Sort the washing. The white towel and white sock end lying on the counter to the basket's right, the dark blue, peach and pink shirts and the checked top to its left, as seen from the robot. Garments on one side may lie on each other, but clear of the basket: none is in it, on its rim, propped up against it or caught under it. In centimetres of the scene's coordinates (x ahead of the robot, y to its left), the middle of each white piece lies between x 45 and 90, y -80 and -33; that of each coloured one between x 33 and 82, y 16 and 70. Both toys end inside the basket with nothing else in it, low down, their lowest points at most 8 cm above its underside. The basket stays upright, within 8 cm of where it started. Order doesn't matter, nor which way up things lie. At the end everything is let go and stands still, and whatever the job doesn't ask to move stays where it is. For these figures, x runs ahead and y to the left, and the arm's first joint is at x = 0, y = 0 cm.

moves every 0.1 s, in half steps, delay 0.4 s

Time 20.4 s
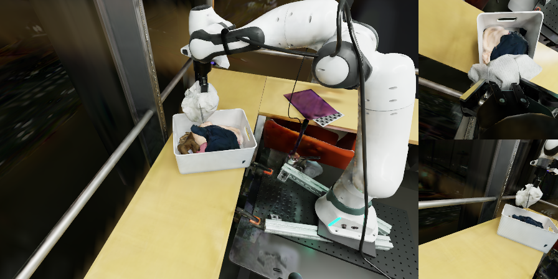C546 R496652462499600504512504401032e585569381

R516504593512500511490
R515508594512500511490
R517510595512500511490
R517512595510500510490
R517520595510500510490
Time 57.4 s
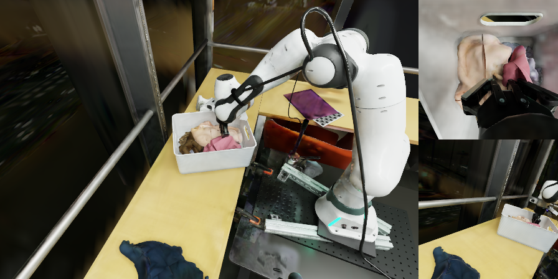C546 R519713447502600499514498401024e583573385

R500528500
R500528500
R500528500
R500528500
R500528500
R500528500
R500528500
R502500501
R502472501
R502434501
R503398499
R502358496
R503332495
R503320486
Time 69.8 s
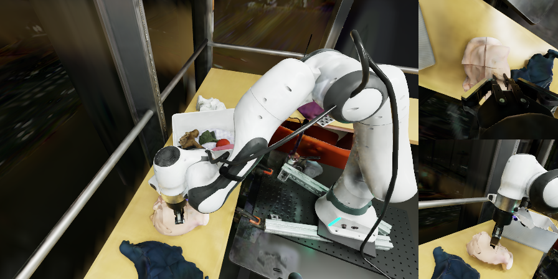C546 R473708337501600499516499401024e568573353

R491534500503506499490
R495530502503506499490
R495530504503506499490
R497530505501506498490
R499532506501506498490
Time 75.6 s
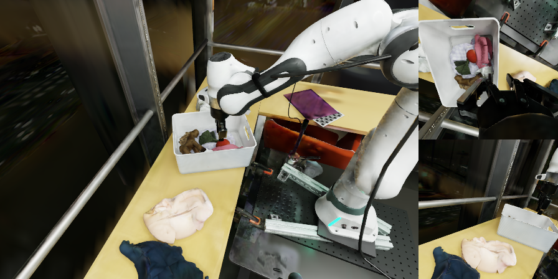C546 R515673415504600501512500401046e604554360

R520494527498498508500
R515492522498498508500
R513492518498498508500
R509492516498496508500
R509492516498496508500
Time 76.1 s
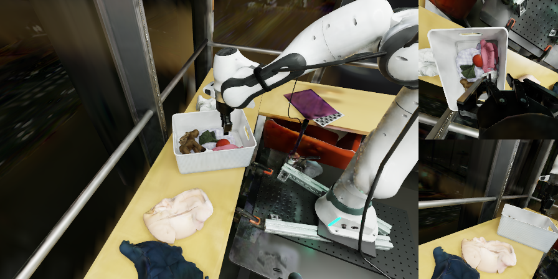C546 R519673421504600501512500401046e605554361

R509492516498498508500
R508492515498498508500
R503492511498498508500
R499492506498498508500
R496492503498496508500
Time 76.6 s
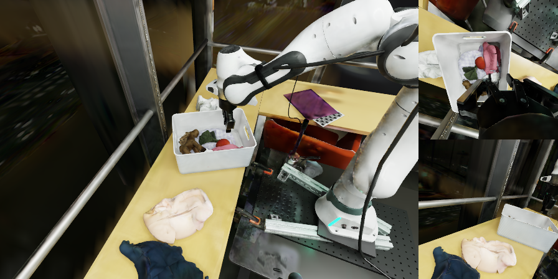C546 R521673425504600500512500401047e605554362

R497492501500496509500
R496492503500496509500
R496492503500498509500
R499494502499498506500
R502496501
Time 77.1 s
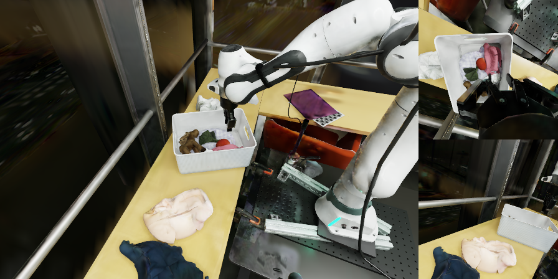C546 R522673426504600500512500401046e605554362

R504500497
R504502497
R503504495
R502502496
hold
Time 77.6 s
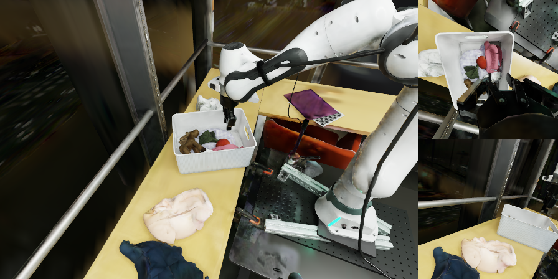C546 R521672426500600500513499401046e606553362

hold
hold
hold
R504530505496500500500
R509558509489500499500
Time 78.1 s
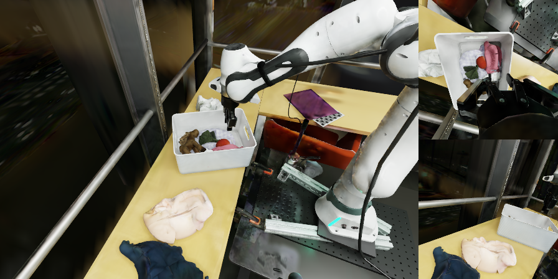C546 R522672426500600500513500401047e606553362

R512580516486500497500
R513598523484500496500
R513608527484500496500
R508604527484498496500
R504604527484498496500
R500602525484498496500
R497598526486498497500
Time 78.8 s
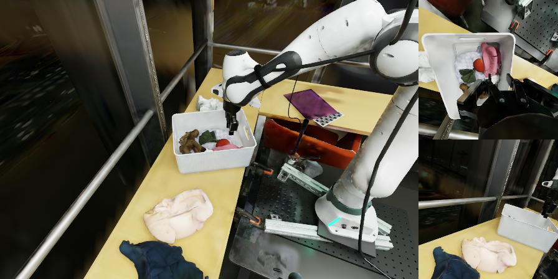C546 R525683426501600492513492401046e602556366

R494602519489500499500
R492600511494500499500
R488594505
R487576502
R486564501
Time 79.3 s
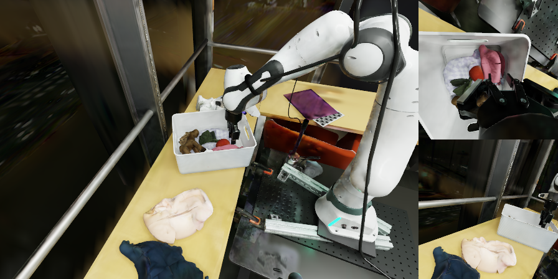C546 R528702428502598483513483402047e594562375

R486552501
R486546501
R486542501
R486536501
R488534501
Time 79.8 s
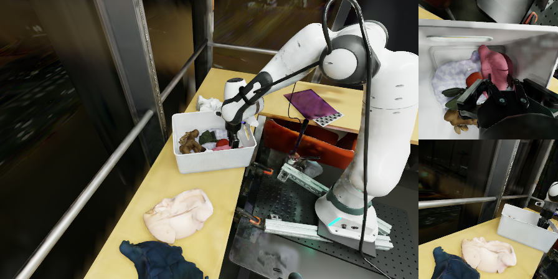C546 R529714427503598482513482403047e589566380

R488534501
R488534501
R488536501
R488534501
R488528501496498498460
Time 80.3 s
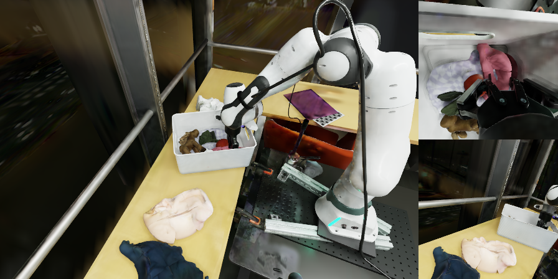C546 R529718427502598482513482402047e587568382

R488524501496498498460
R488520501498498499460
R491520500496498498465
R493518501496500498473
R493516501498500499473
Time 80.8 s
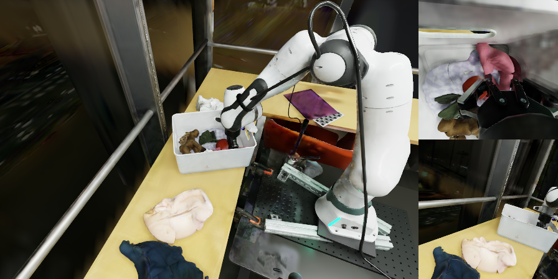C546 R528720427502598482513482402035e585570383

R494512499498500499473
R496510498
R498508499
R499506497
R499504497
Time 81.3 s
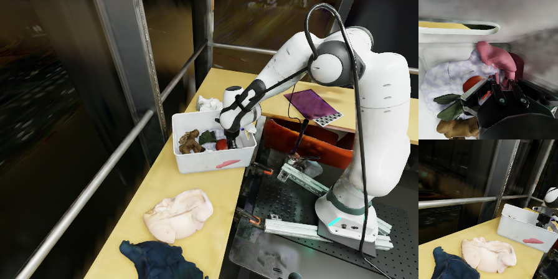C546 R528722427502598482514482403026e584571384

R499504497
R499504497
hold
hold
hold
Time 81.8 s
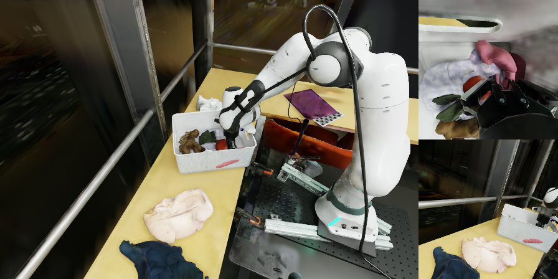C546 R527722427502598482514482403026e584571384

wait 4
R498478504
R498452508
R498412517
R498372524
R502340526
R507322524
R514362517
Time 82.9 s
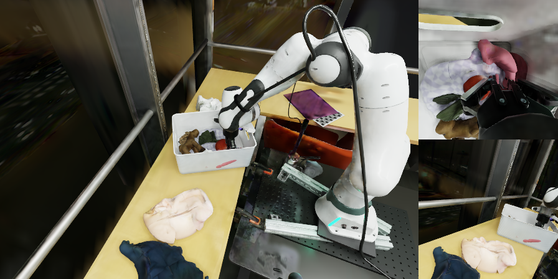C546 R526719428503598481514481403026e586569383

R516366509
R517366502503502495490
R513354500503502495490
R509338500505502496490
R505330498505504496490
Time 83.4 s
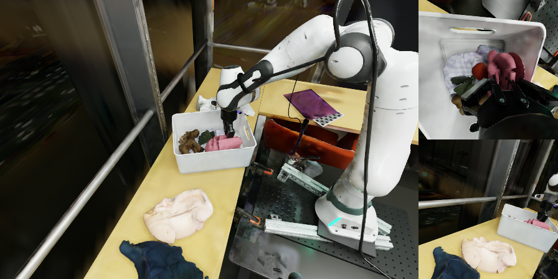C546 R523695431501598480515480403026e593562376

R505330496506504494490
R509376496506504494490
R513424498507504495490
R518466501506504494490
R521486500504504493490
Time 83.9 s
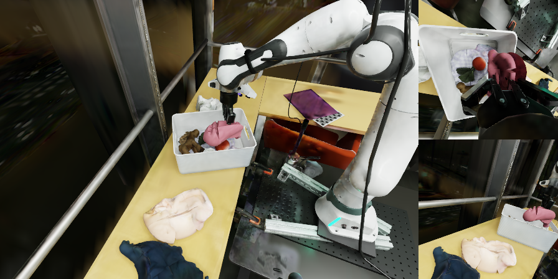C546 R521669430501598479516479404026e599557370

R520490502504504493490
R519488503506504494490
R515488501505504496490
R512488499
R508488498
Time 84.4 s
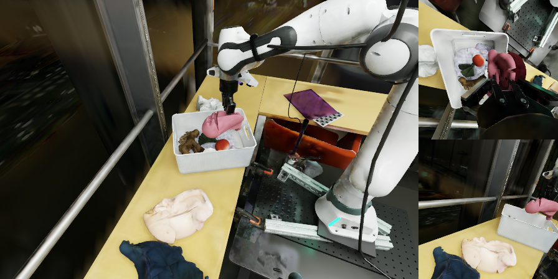C546 R521664430502598480515480403026e602556368

R506492497
R505496496
R504502497
R504504497
R503504499
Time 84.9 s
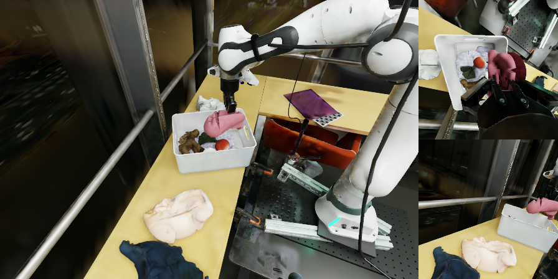C546 R522662431503598481514481403026e603555367

hold
hold
R496500503
R496500503
R496500503
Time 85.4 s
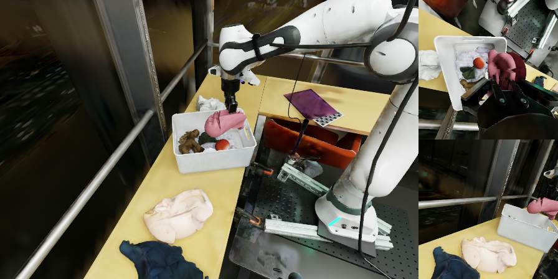C546 R523662430503598481513481403025e604555366

R496500503
R496500503
R496500503
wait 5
R485502474503500499490
R471502448506500501490
R461502429507500499490
R461500413509500500490
R463498409511502501490
R468498417511502501490
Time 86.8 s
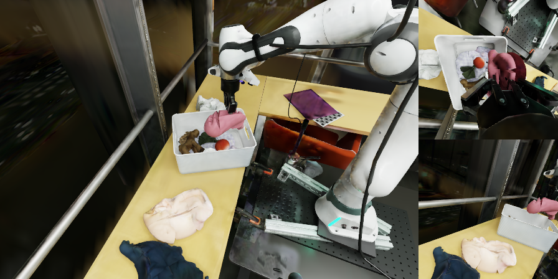C546 R521662429502598482514482403025e604555365

R470498418512504499490
R470500418512504499490
R469500422512504499490
R466502420511502501490
R466504420511502501490
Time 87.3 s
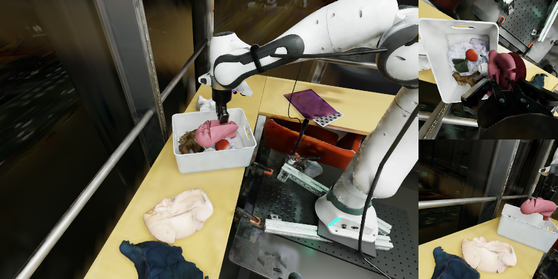C546 R511662413501599487515487402025e604554360

R467504423509504500490
R467506423510504499490
R465508422512504499490
R465510426511504501490
R462514423509504500490
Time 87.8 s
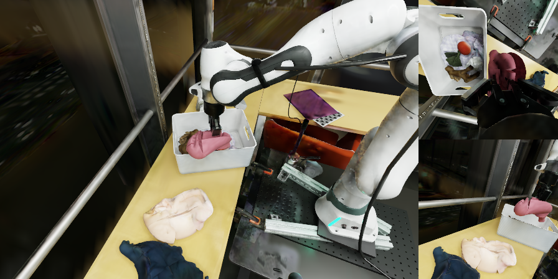C546 R504663397501600493516493401025e605553356

R461518424507504499490
R461520429505502498490
R458526427
R451530426
R450530429
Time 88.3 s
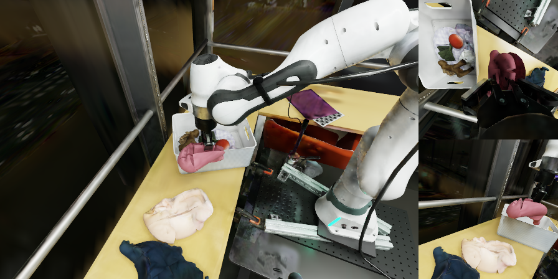C546 R496664380500600499515499401025e603553353

R443532428
R442534427
R442534430
R441536429
R440538426
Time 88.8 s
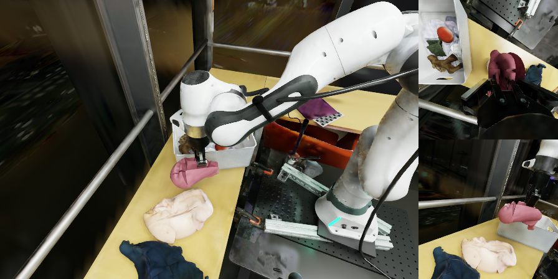C546 R491667366500600500516500401025e600554352

R441538429
R440540426
R438540425
R442540427
R440540426
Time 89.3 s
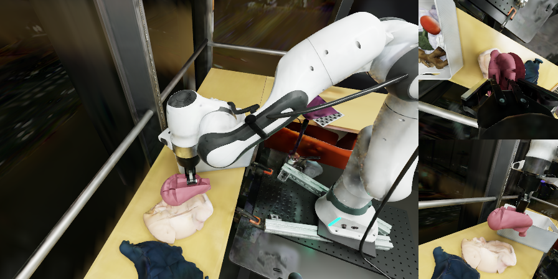C546 R483673352500600501516501401025e592557352

R439540424
R440540426
R438542425
R438546425
R441546429
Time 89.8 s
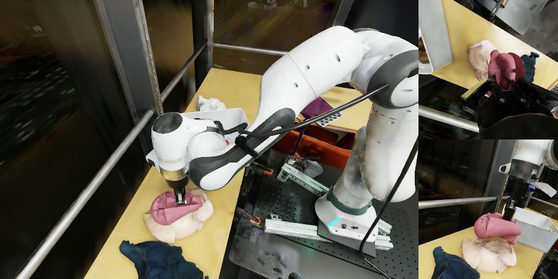C546 R474679336500600501516501401025e582562351

R442552427
R442558430
R445558434
R447568439
R446574444
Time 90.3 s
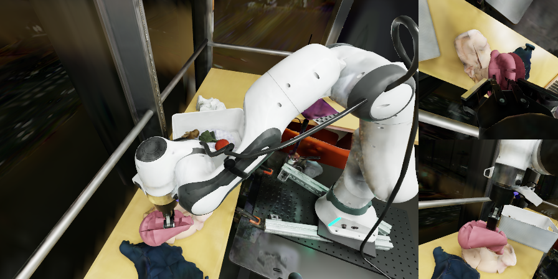C546 R468685323500600501516501401025e573568348

R450578450
R454588459
R458590468
R462588477500506500490
R469572486500506500490
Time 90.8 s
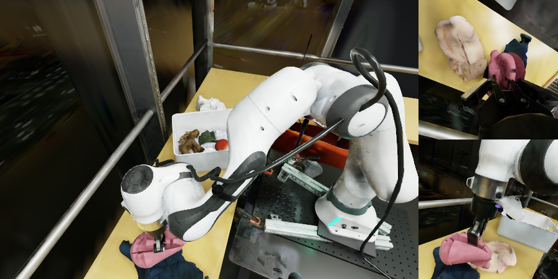C546 R461696311500600500517500401025e564577345

R472560489
R474550493
R476544494
R479540493
R482536495
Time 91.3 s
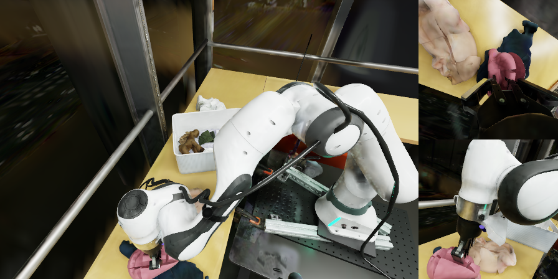C546 R458710305500600500516500401025e556587342

R484534496
R486532497
R486534497
R486536497
R486534497
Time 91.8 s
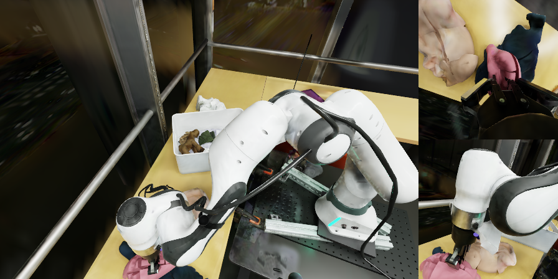C546 R456714304500600500516500401025e554591341

R487530500503506499523
R488524501503506499523
R487520502500504500523
R489518503500504500516
R491518504501504498507
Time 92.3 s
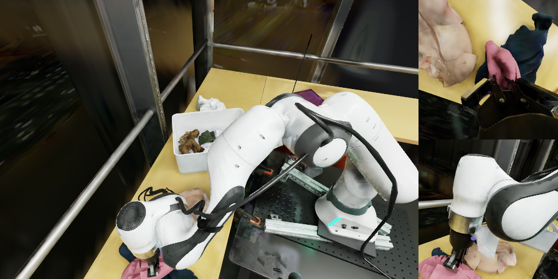C546 R455717303500600500516500401028e553593340

R494516503
R495512502
R497506501
hold
R504496502
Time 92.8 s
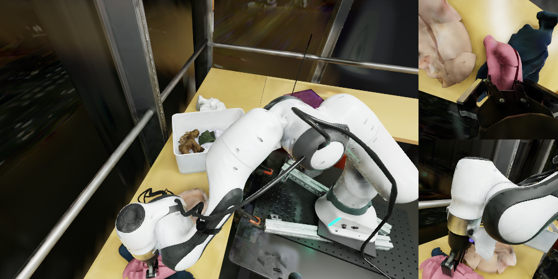C546 R454718303500600500515500401047e552594340

R506494501
R506496501
R505496503
R505496503
R505496503
